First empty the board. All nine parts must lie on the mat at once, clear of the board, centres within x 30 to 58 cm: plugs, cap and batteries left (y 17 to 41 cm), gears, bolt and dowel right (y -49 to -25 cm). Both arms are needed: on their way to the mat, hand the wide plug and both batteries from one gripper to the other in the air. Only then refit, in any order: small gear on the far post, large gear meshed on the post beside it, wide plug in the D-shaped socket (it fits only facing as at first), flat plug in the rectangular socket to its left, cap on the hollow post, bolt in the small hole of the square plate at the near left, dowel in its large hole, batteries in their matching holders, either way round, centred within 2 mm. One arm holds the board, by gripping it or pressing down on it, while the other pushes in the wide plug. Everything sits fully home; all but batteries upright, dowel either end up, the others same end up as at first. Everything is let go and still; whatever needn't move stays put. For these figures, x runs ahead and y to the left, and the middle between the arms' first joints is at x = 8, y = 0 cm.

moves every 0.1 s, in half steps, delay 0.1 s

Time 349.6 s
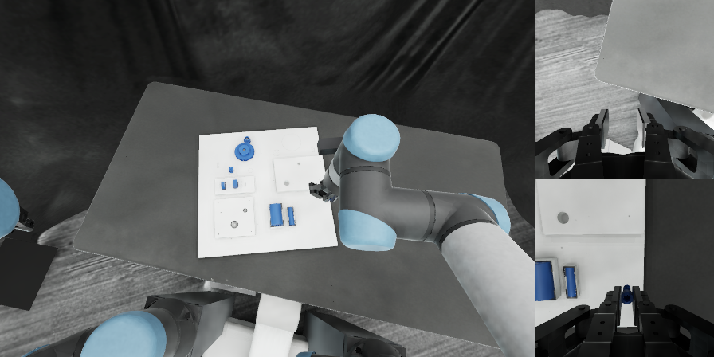C567 R530663305500600501600500506011 L376626281500600500600500507029

R298550516
R296554499
R303556484
R308558475
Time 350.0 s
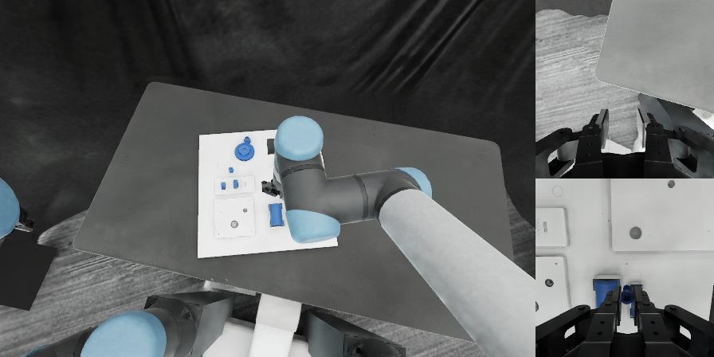C567 R503669308500600501600500506011 L376626281500600500600500507029

R326554469
R366544470
R411530478
R448520485
